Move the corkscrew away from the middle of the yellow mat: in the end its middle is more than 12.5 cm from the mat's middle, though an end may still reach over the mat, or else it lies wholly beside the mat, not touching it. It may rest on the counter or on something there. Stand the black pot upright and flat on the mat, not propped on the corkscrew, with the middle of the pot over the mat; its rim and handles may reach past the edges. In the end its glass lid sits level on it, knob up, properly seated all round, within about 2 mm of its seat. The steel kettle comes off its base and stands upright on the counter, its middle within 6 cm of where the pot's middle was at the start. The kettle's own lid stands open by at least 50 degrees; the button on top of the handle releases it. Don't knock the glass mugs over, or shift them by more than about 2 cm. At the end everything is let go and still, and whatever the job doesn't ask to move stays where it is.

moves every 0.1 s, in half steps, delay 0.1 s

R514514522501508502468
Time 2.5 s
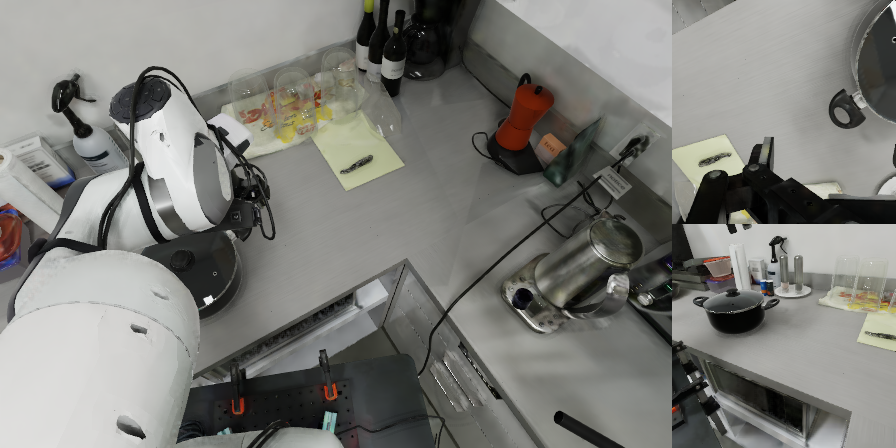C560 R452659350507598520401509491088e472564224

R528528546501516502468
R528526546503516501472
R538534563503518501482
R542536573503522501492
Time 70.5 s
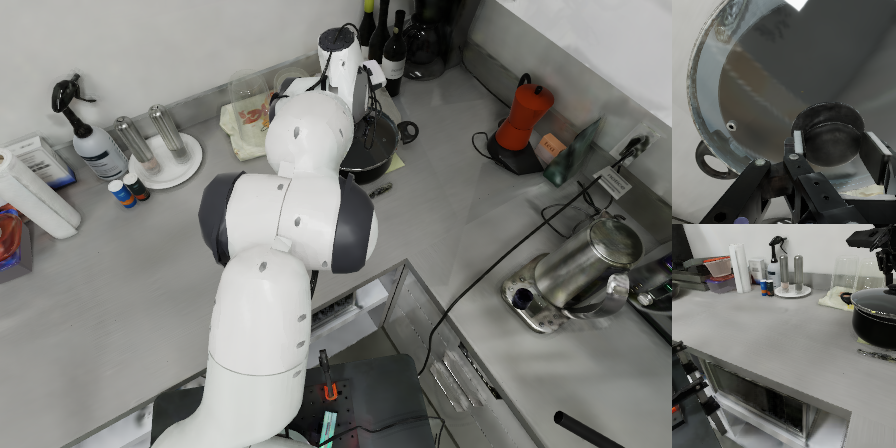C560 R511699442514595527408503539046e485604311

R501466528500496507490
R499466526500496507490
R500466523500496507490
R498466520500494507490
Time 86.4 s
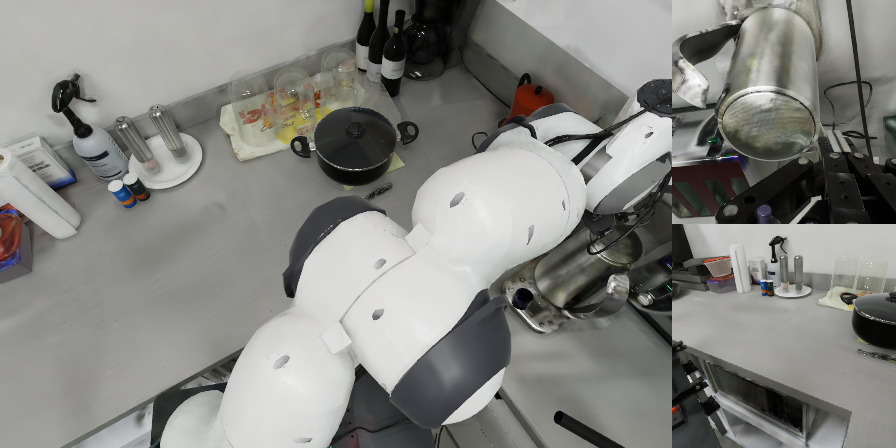C560 R629666354532594511466500594000e512584280

R505502501
hold
hold
hold
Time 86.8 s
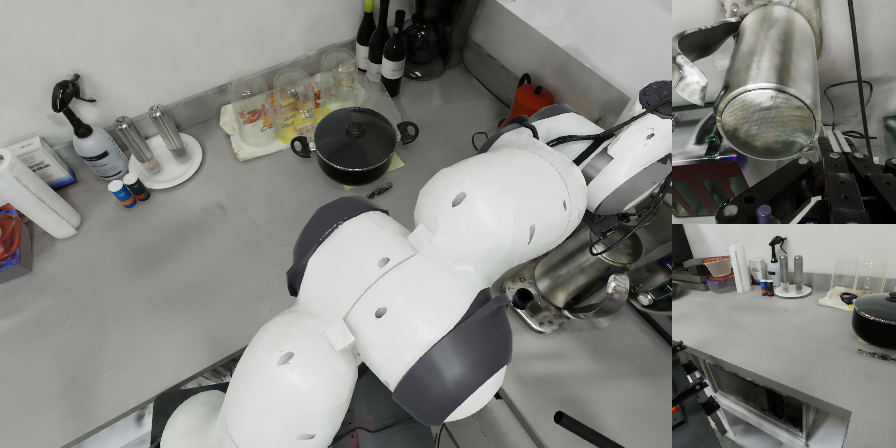C560 R630666354532594512465500594000e512584280

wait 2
R509504473
R521508450500496500500
R531514425500492500500
R535518411502488499500
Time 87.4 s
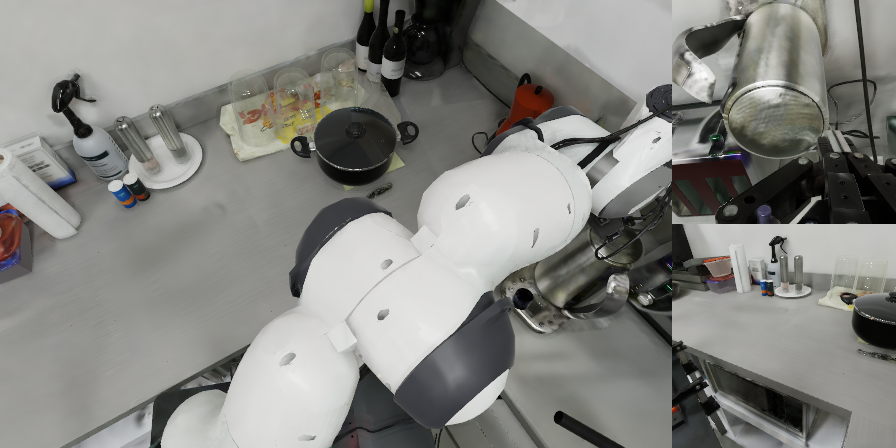C560 R633666351532594511464501593000e513584279

R530518414502488499500
R522518417503488498500
R511518418505488497500
R500514430505488497500
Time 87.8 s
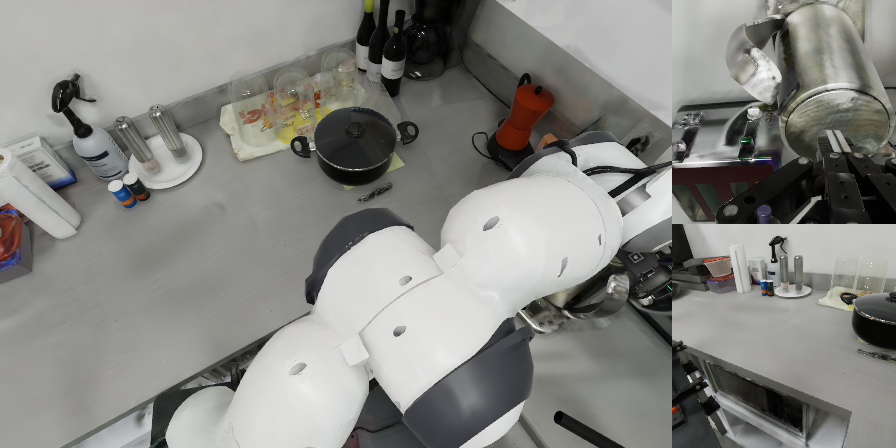C560 R640670336530595512460502591000e516584276

R489516427505488497500
R479516424504486495500
R476518426504486495500
R472518428504488495500
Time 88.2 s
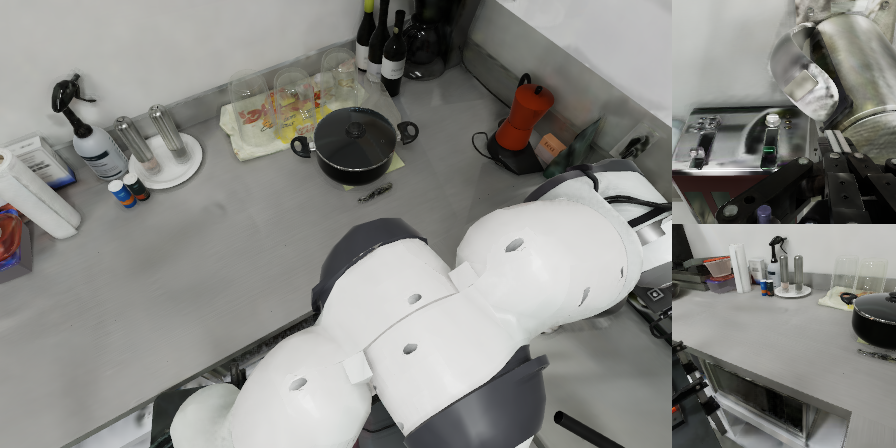C560 R642674325529595513455502589000e517583272

R472522454507490496500
R473524479507494496500
R476524498504496495500
R479520508504498495500
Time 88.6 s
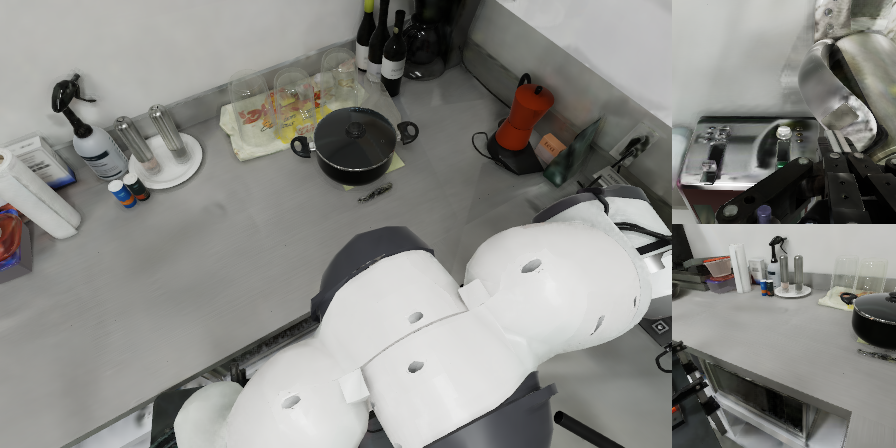C560 R641678317528595515451501587000e517581268

R484518512504498495500
R488518512504498495500
R492520510503500493500
R496522509503500493500
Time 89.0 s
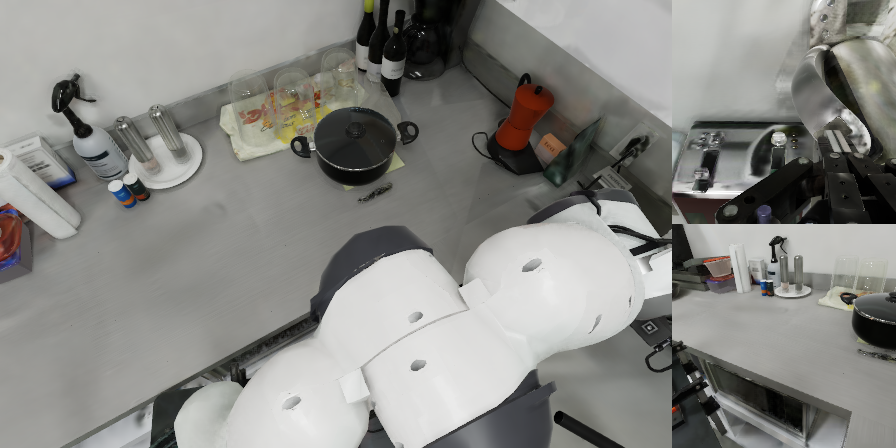C560 R640681318528595515450500587000e517581268

R496524509503500493500
R497524511
R496522509
R496522509
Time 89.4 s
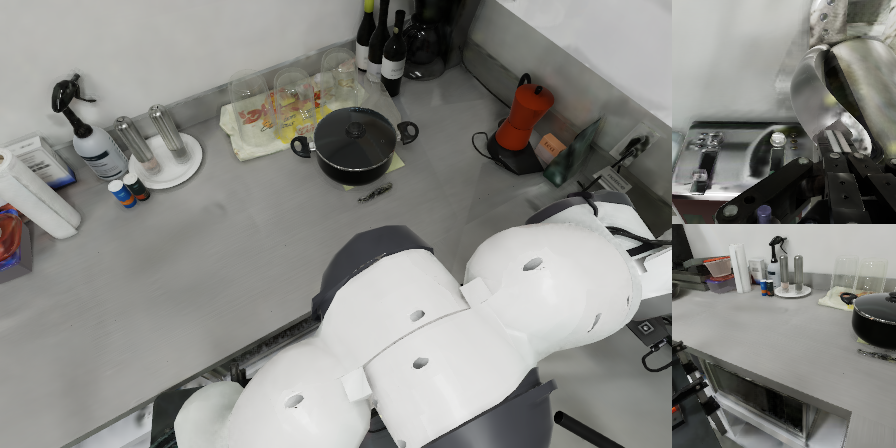C560 R640682318529595516450501587000e517581269

R496510505
R494498501
R487466494
R480432486504500495500
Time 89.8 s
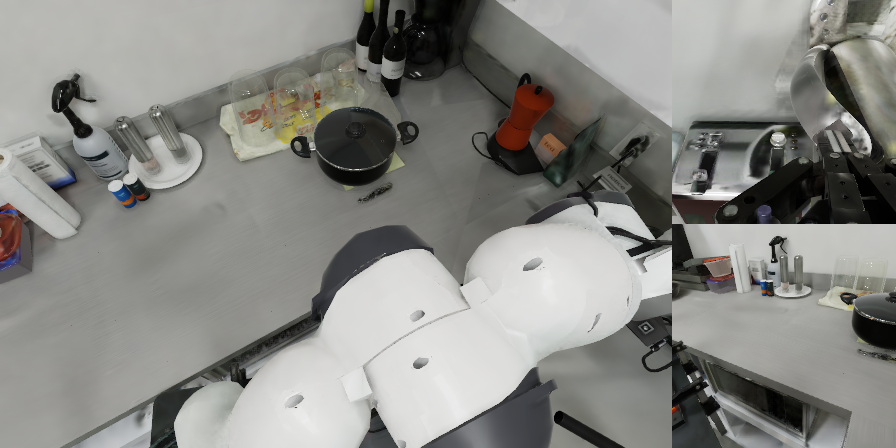C560 R640682318529595516450501587000e517581268

R465394484504502495500
R448368480
R427374511501502497534
R415392545501504497534
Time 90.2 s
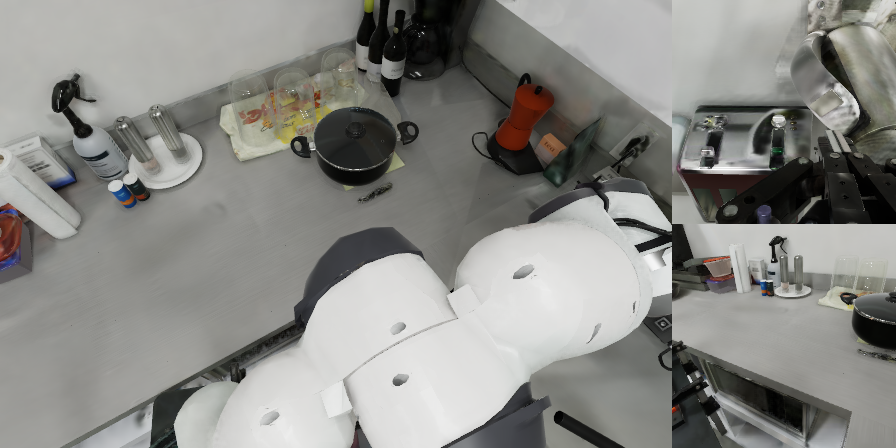C560 R639669318531593518450500587002e513577266

R415430573499504498530
R423464585499504498521
R437484578499506498512
R455504576499506498500
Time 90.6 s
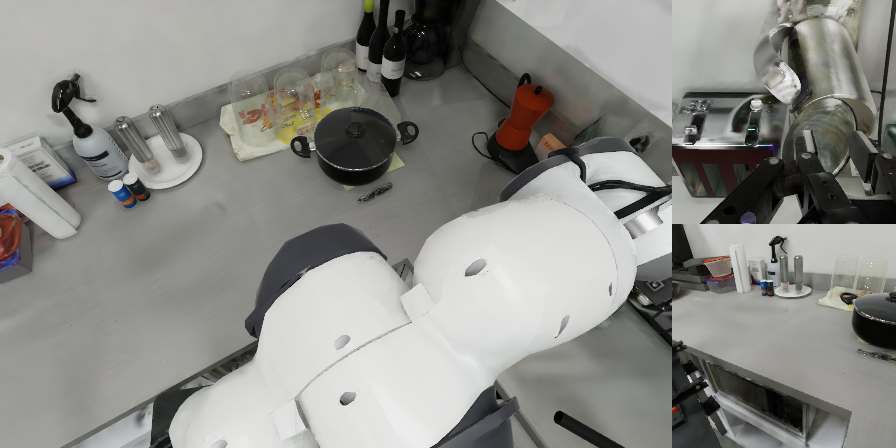C560 R630656329532593519450499587033e506573264

R470512577499506498500
R481518577498506497500
R505536574498506497500
R524552570500506496500
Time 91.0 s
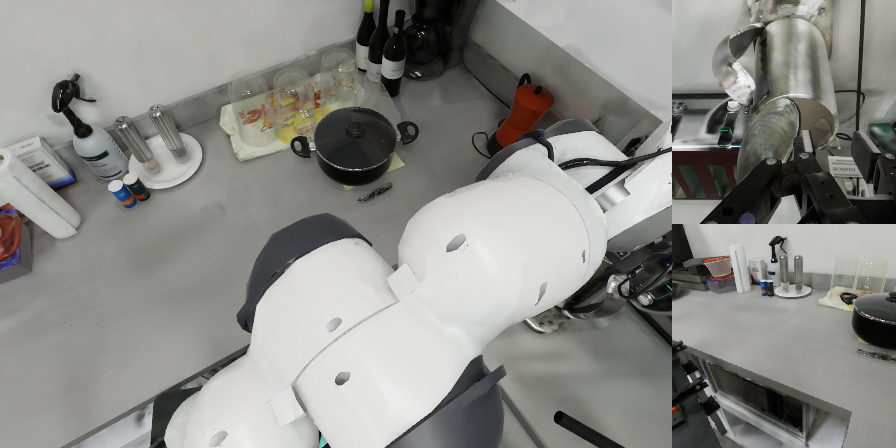C560 R624658341531593519451499587035e505574268

R537560561499506494500
R538548547500506493500
R538542540500504493500
R534534536503504493500
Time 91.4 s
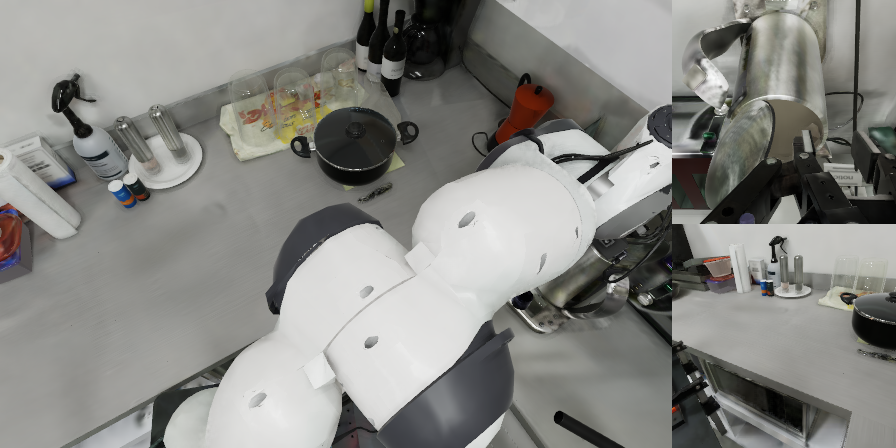C560 R627666348531593517452500588035e510579274

R531528532503504493500
R529526532505504492500
R527522528506504494500
R523518526506504494500
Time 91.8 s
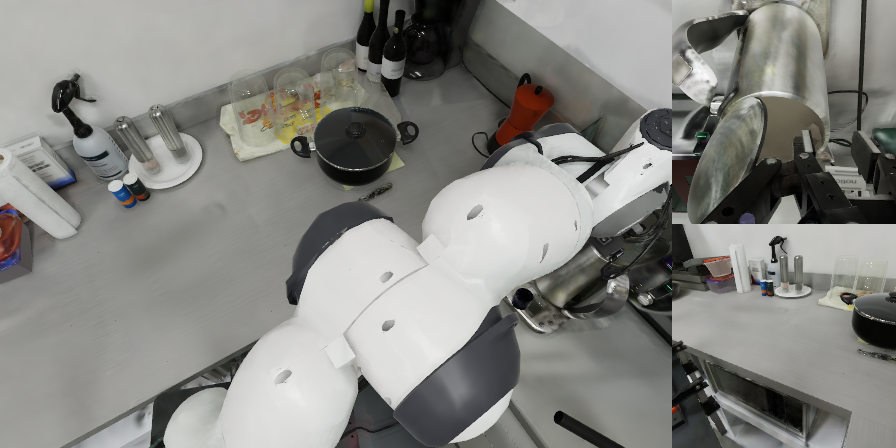C560 R630671350532593517452501588035e513583277

R521516522506504494500
R520514521506504494500
R517514520507504496500
R517512520505504497500
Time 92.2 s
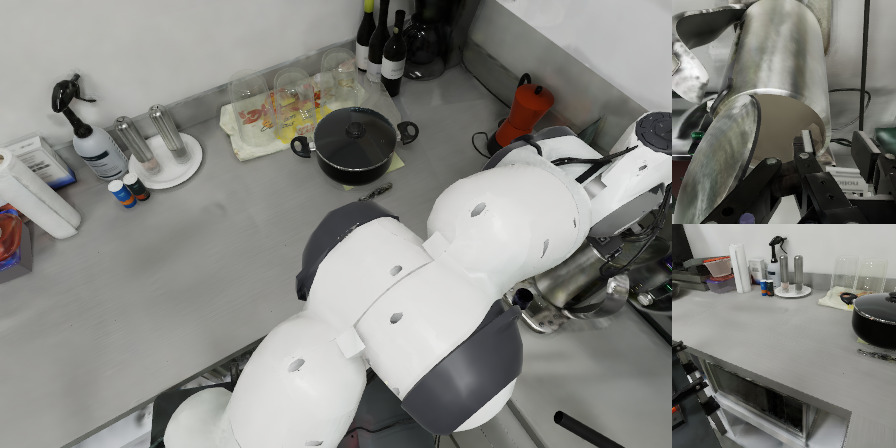C560 R632673352532593516452501588035e515585279

R513508518505504497500
R512504516505504497500
R508500514505504497500
R505498511505504497500
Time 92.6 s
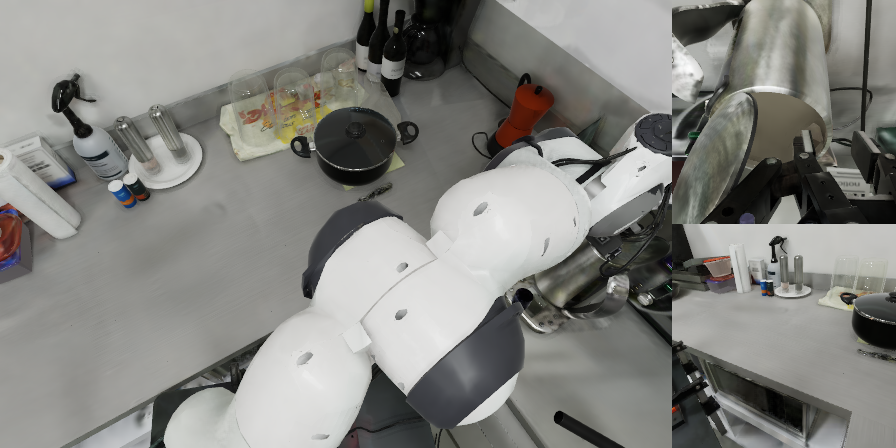C560 R634675353533593516452501588035e516587280

R505498511505504497500
R502500511505504497500
R503500510505502497500
R503500505
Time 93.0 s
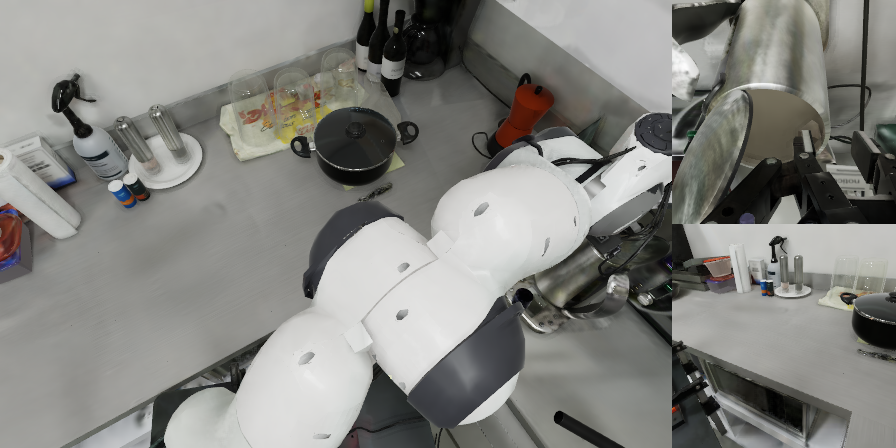C560 R634674354533593517453500588035e516587280

hold
hold
hold
R496502498
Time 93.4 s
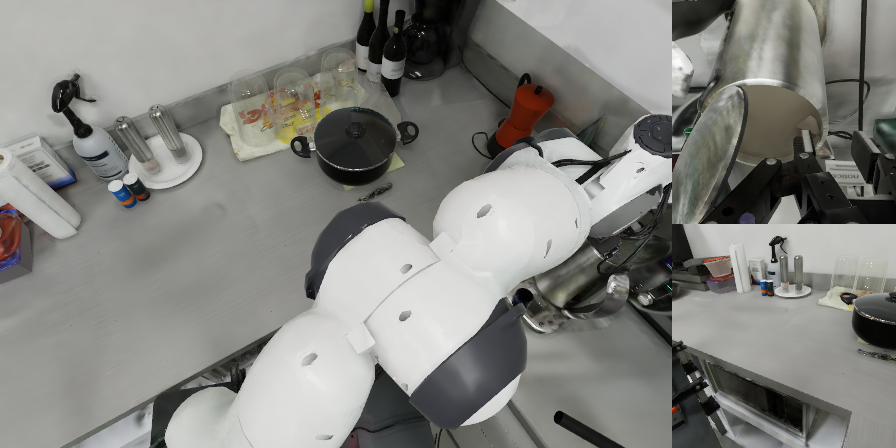C560 R635674355534592519454499589035e516587280

R496502498
R496502498
R498502497
R498500497
R498500497
R498498497
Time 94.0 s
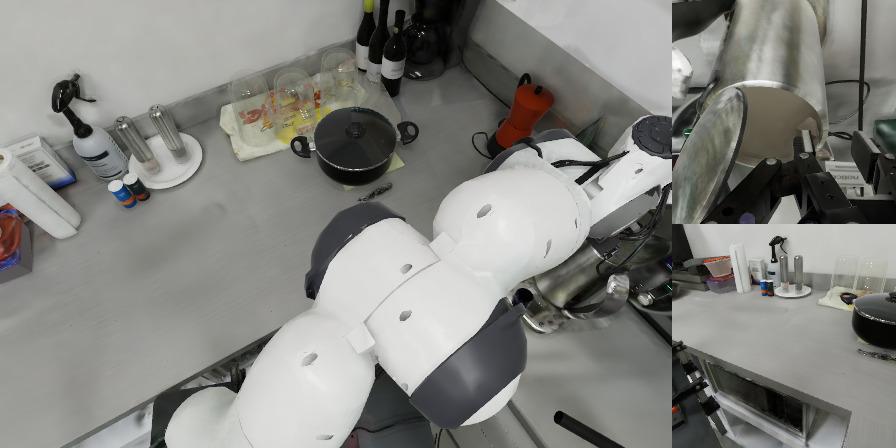C560 R635675355534592518453500588035e516587280

R498498497
R497496499
R497496499
R497496499
R497496499
R497496499
R497496499
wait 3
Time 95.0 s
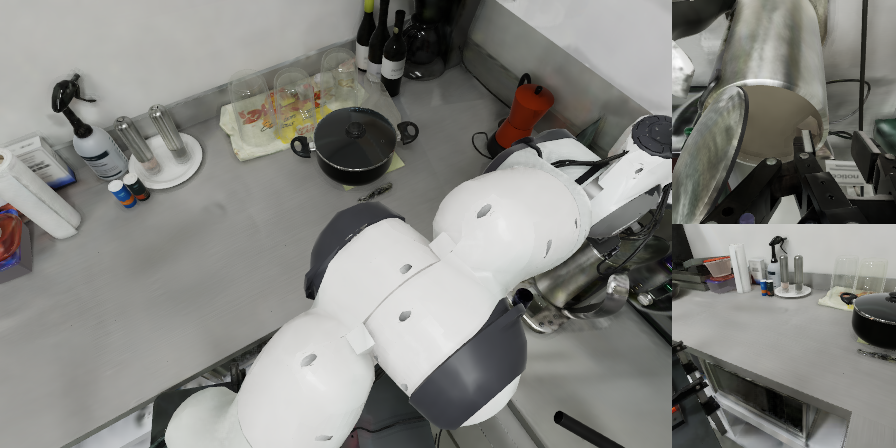C560 R635674354534592518453500588035e516587280

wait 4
R509520506498506501500
R519538512498512501500
R520540514498512501500
R527548514498508501500
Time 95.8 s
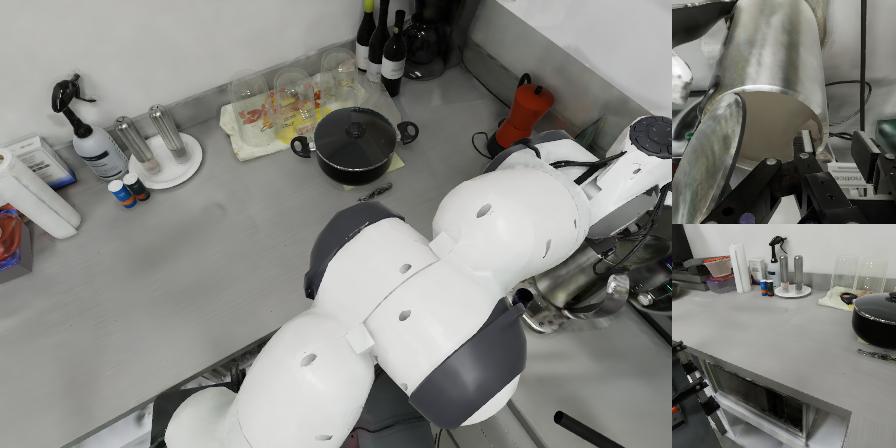C560 R634676354534592518456499590035e516587280

R534546517
R539542518
R538532517
R539532514
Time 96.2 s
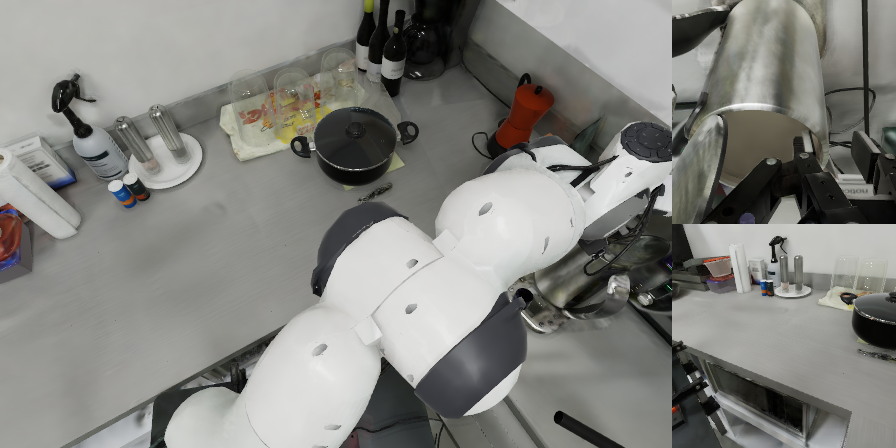C560 R634681355533593516458499591035e518590282

R538530512
R537530510
R537530510
R537530510
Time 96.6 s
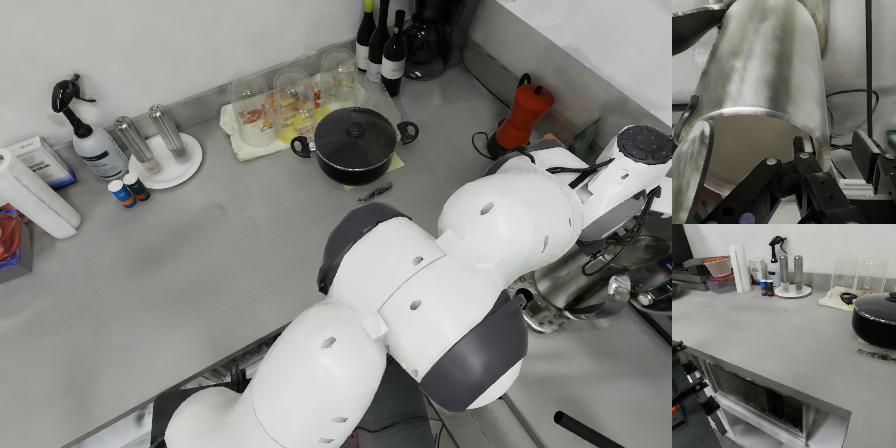C560 R636685356533593515458500591035e519592283

R536528513
R533522512
R531516512
R528512511
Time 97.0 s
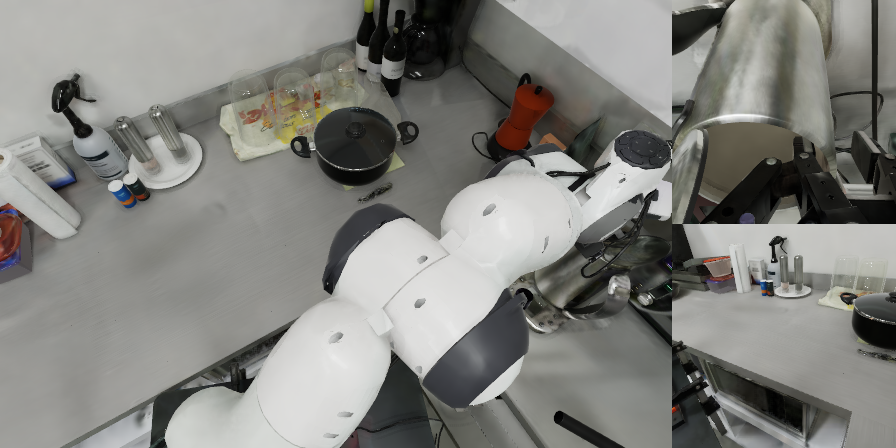C560 R637687356533593515458500591035e521594284

R528508511
R527508509
R527508509502500496466
R522508510503500498466
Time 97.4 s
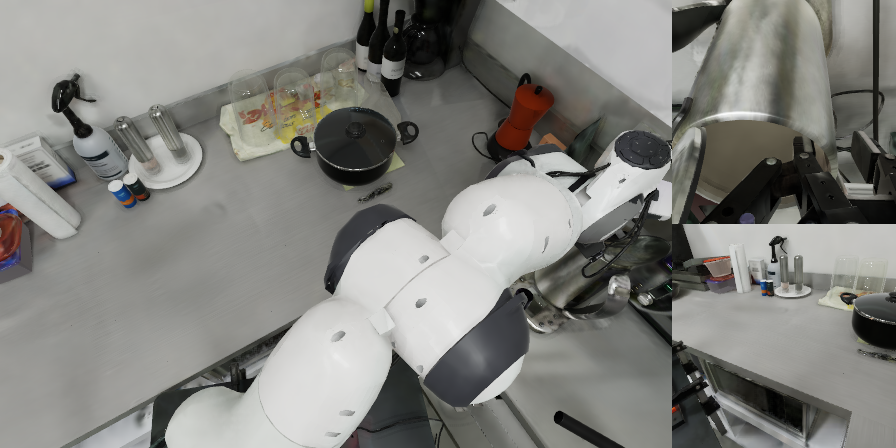C560 R638688356534593515458500591033e521595284

R517506508502500499470
R510502505500500500480
R503498505500498500488
R500500500497498499489
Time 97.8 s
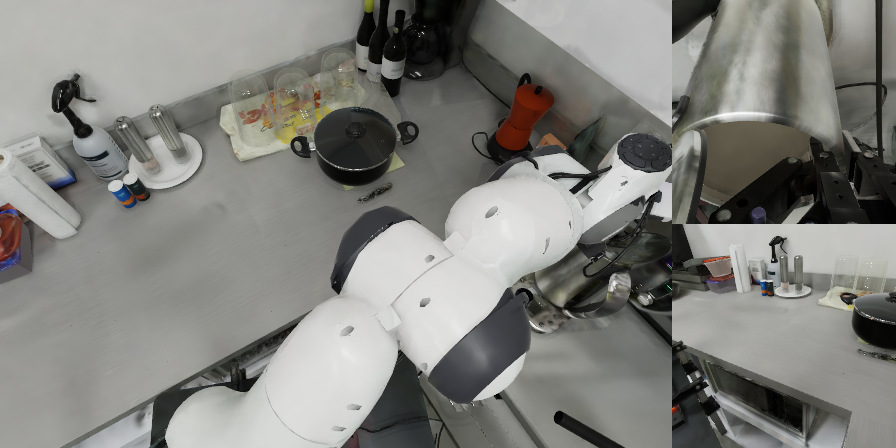C560 R640689358535592516459499591011e523597285

R498500497497498499489
R498500497
R498500497
R498500497
R498500497
R498500497
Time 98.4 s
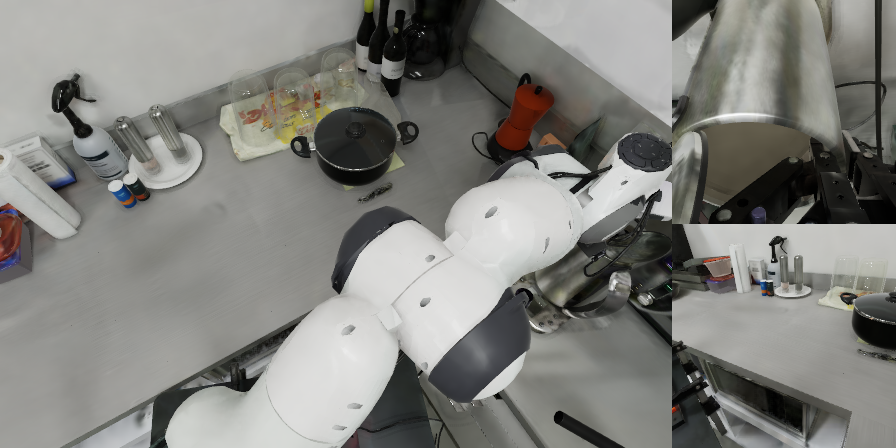C560 R641689358535592517459499591011e523597285

R498500497
R498500497
R499500494
R499500494
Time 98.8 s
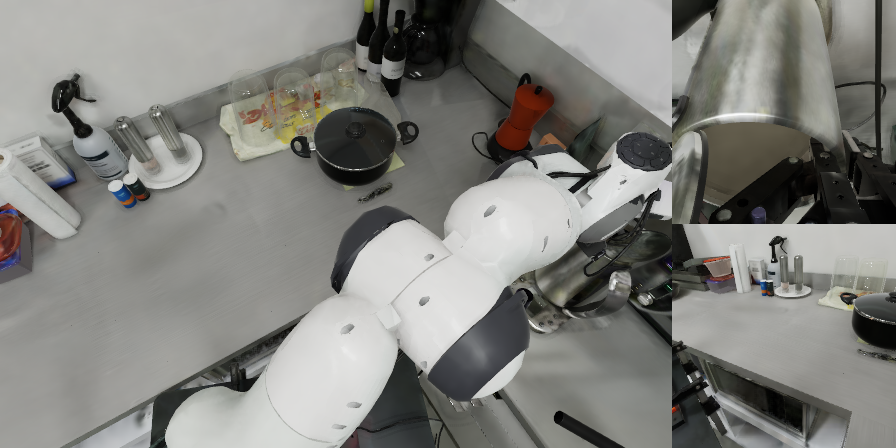C560 R641689358535592516458500591011e523597286

R499500494
R499500494
R499500494
R499500494
R499500494
R499500494
R499500494
R499500494
R499500494
R497500495
R497500495
R498500497
R498500497
R498500497
R498500497
R498500497
R498500497
R498500497
R498500497
R495474496
R491448494
R473410491
R453372489
R432364508
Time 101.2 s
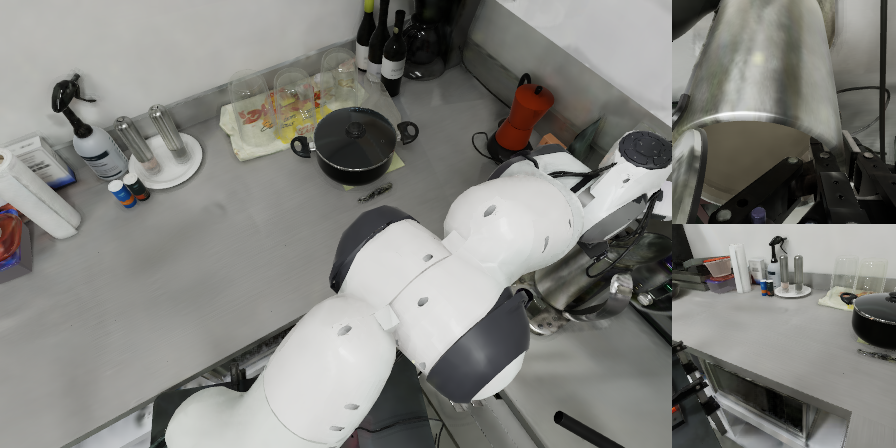C560 R639687355534593514458502591011e521595285

R416366535508498498490
R407382559511496495490
R409410581511496495490
R417432595510496494490
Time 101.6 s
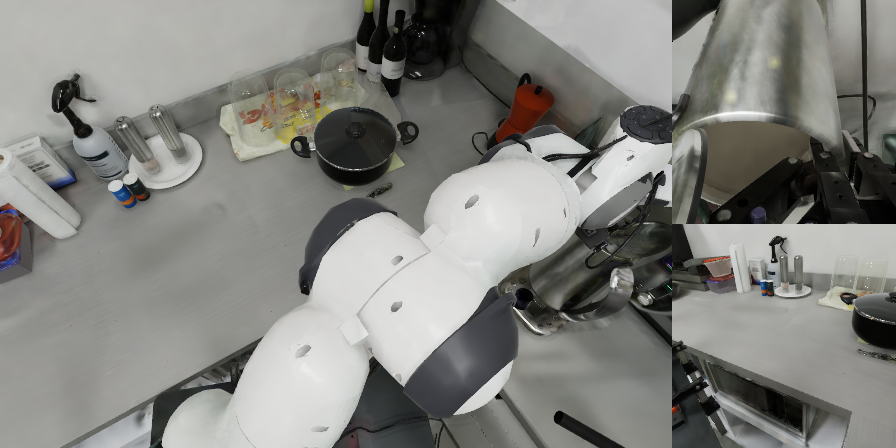C560 R629676355532594512457503590011e514587282

R427444603512496493490
R452446590512498493490
R457444592512496493490
R458440593514496492490
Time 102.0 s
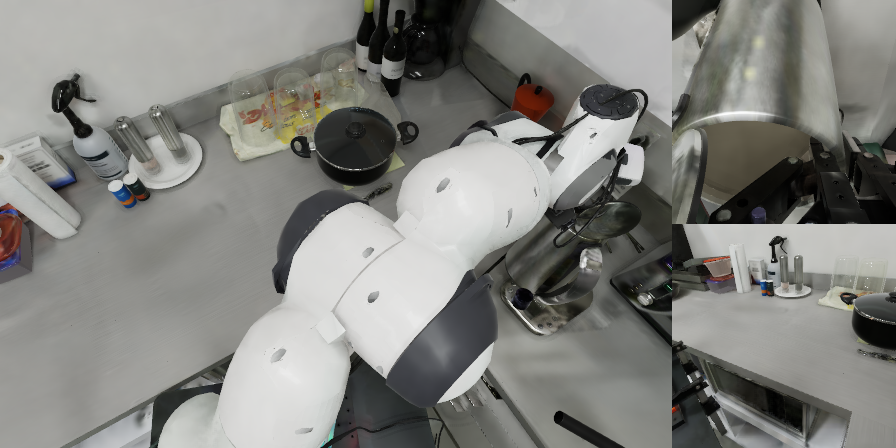C560 R617676364530594512455503589011e509584283

R452438602514496492490
R460438592514498492490
R450440594512496493490
R442440594512496493490
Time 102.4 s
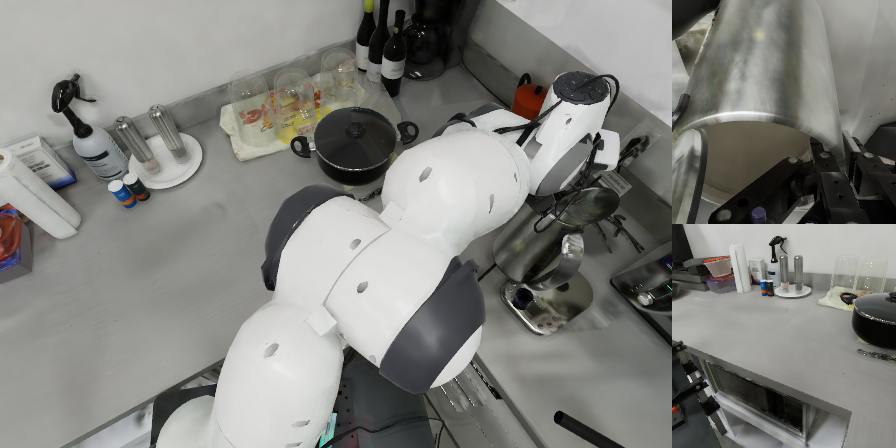C560 R610676372531594513453503588011e507584285

R433442597512494493490
R444442585513496494490
R434442580513492494490
R427442573514490496490
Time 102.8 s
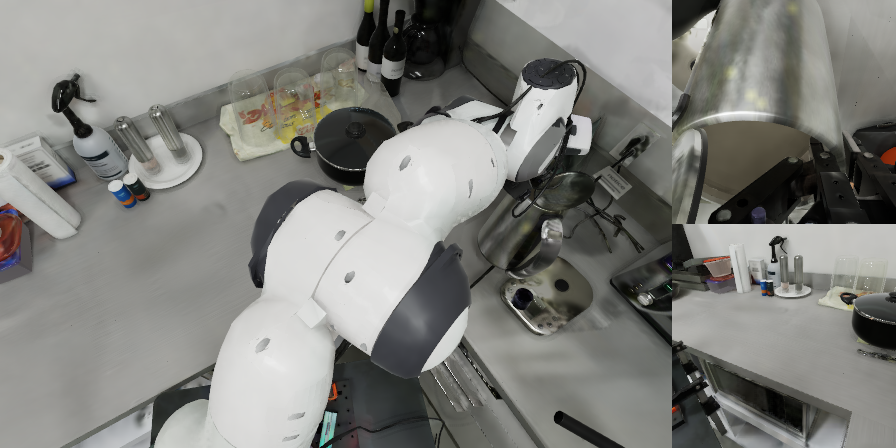C560 R602676380531594513451504587011e504584287

R414442571514486496490
R427440565516488495490
R421440562516486495490
R416440558517484494490
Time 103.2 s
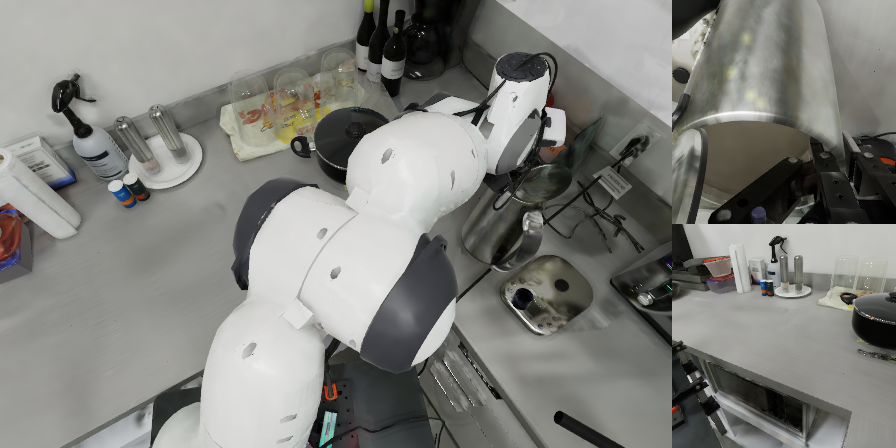C560 R591677384529595513446505584011e500582287

R406440557517480494490
R422440552517482494490
R415440549518482496490
R412440544520480495490
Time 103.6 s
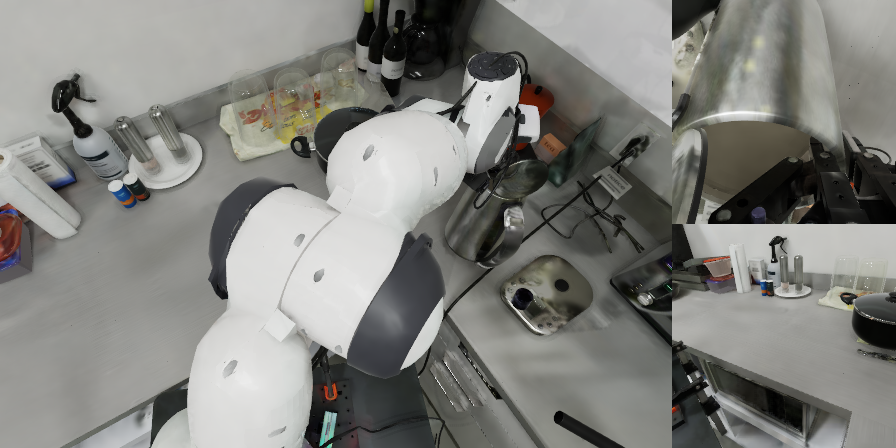C560 R580677386528595515440505580011e496579285

R404440542520478495490
R419438540518480496490
R413438539518480496490
R412436540518478496490
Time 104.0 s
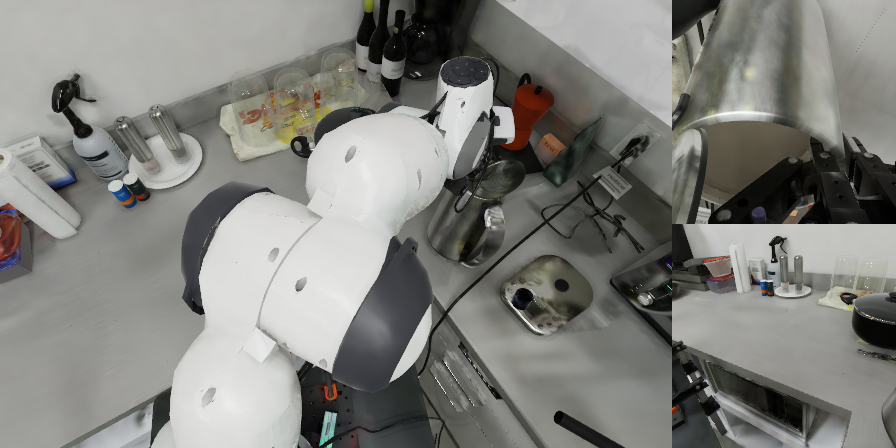C560 R568678386526595517434504575011e492575281

R403438540519476493490
R420436542520480495490
R416436542520480495490
R412436540518480496490
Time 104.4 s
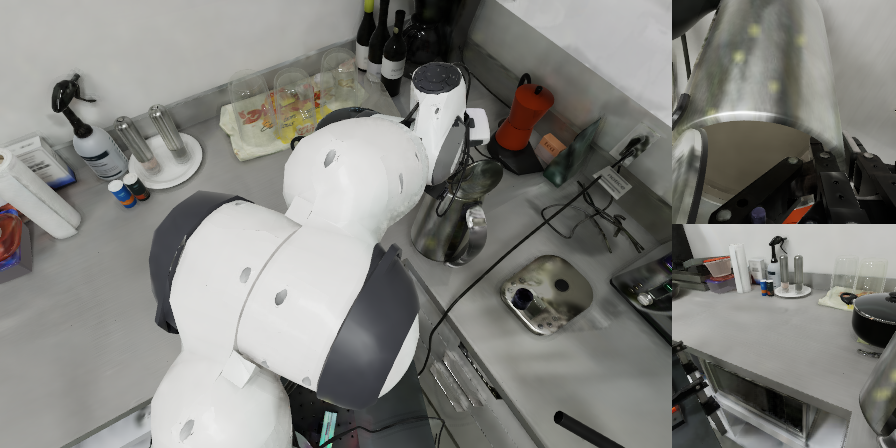C560 R556679385524595520428504569011e489572277

R405436539518476496490
R420434542520480497490
R416434539521480496490
R413434539521480496490
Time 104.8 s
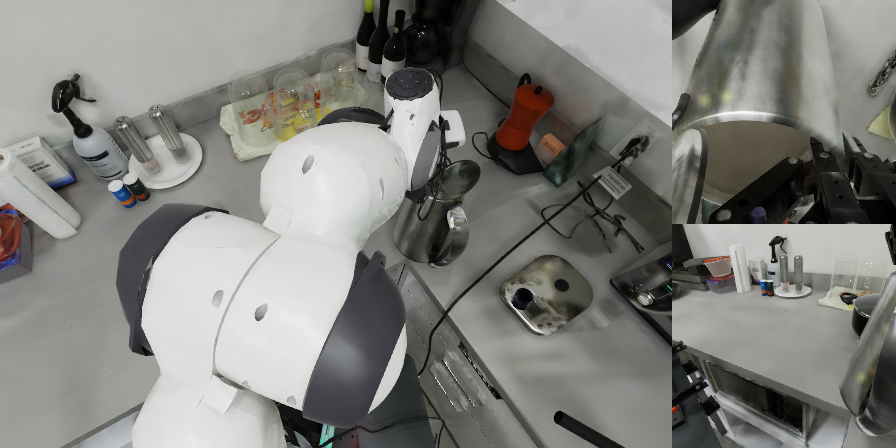C560 R544680384522595521422504563011e486570273

R404434535521476496490
R420432537521480496490
R417432537521480496490
R415430533521480496490
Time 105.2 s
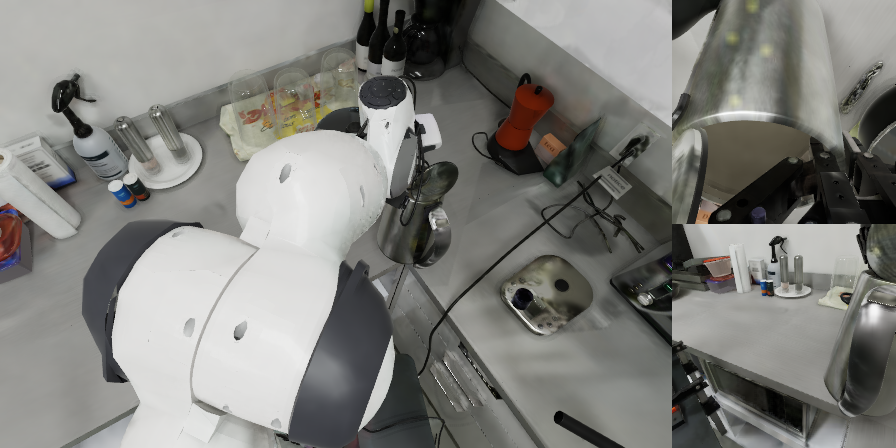C560 R532681383520595523417503556011e483568269

R406432534520478497490
R421430536520482497490
R418430534521482499490
R415430533522480498490
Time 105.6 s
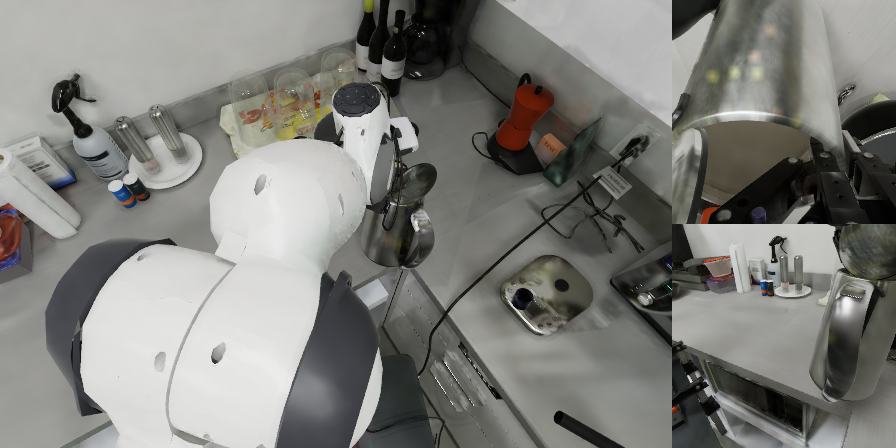C560 R521682381517595524413503549011e480566266

R406430529522478498490
R420430534522482498490
R417428532522482498490
R413428530522482498490
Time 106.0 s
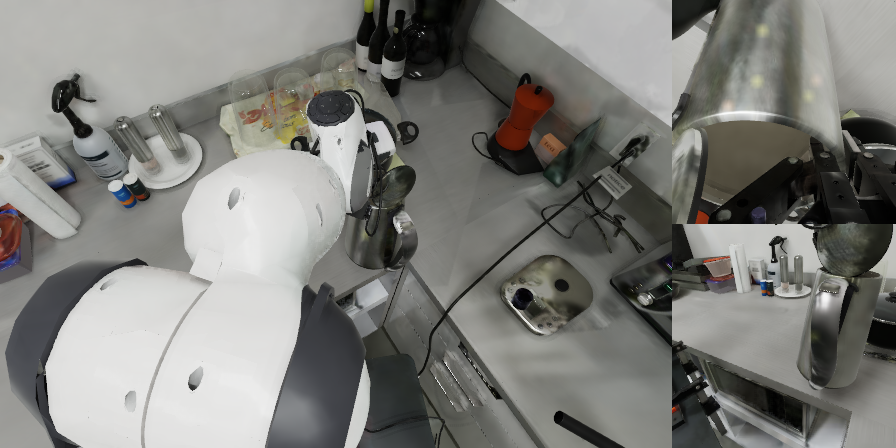C560 R509682378515595526409503542011e478565261

R404428528522480498490
R420428530521484499490
R416428528522484501490
R413426527522482501490
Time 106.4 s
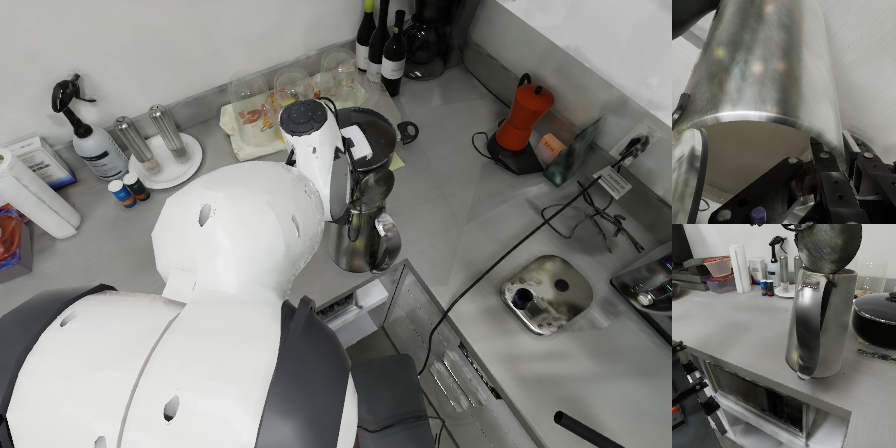C560 R498683375513596527406503534011e476564257

R404428523522480501490
R417428529523484503490
R413428527523484503490
R411426526523484503490
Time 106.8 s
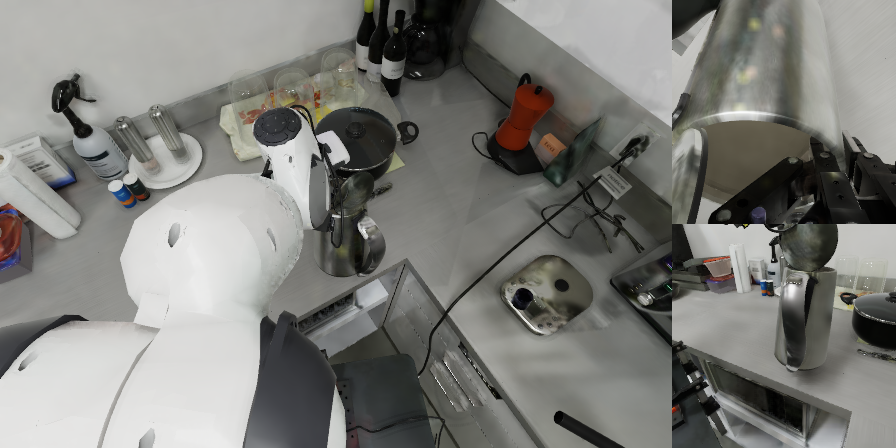C560 R487683371511596527404503526011e474563253

R400428524523482503490
R413426530524484504490
R409426527524484504490
R406426527522484505490
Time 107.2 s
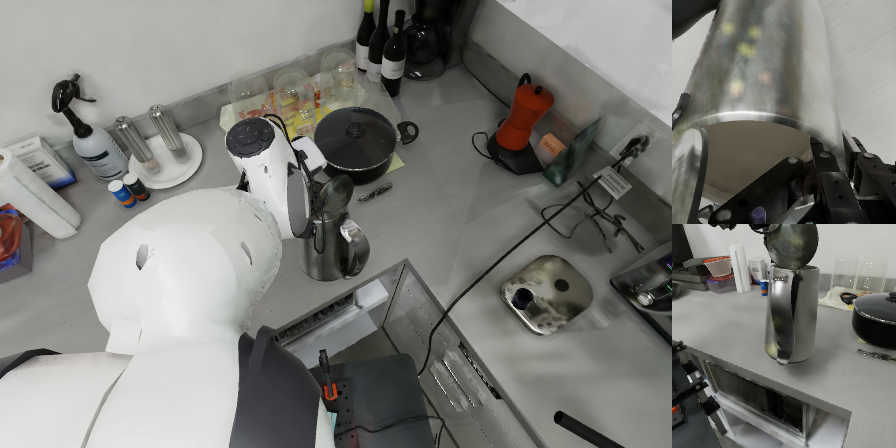C560 R476683367509596528402504518011e472562249

R394428522522482505490
R408426530523486507490
R404426528523486507490
R401426525523486507490
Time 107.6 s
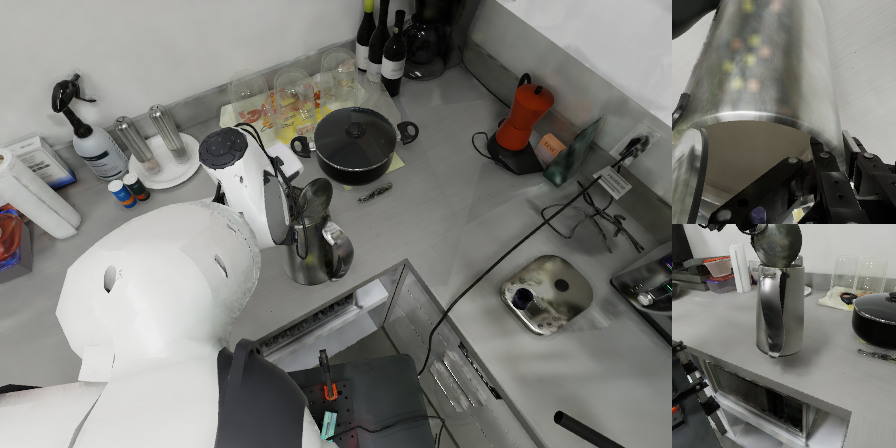C560 R466684363507596529401504510011e471562246

R390428523521484508490
R403428529521486508490
R399428526522486510490
R396428526522486510490
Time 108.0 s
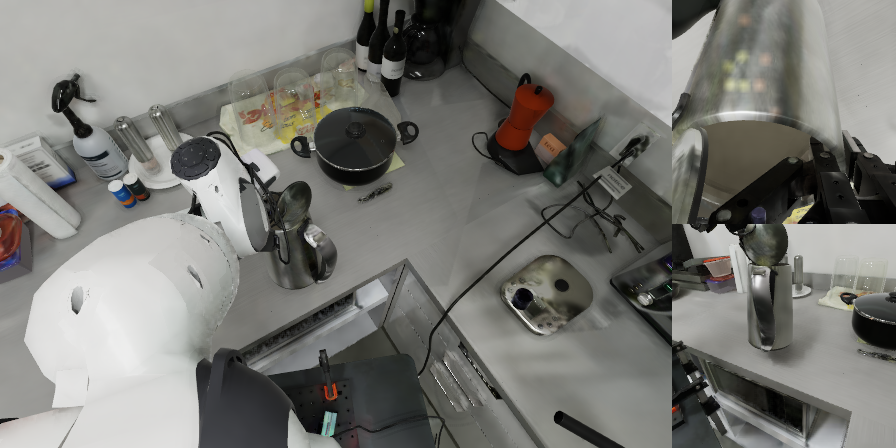C560 R455684359504596529400504502011e470562243

R385428523521484511490
R399428526521488511490
R393426525521488511490
R390428523521486511490
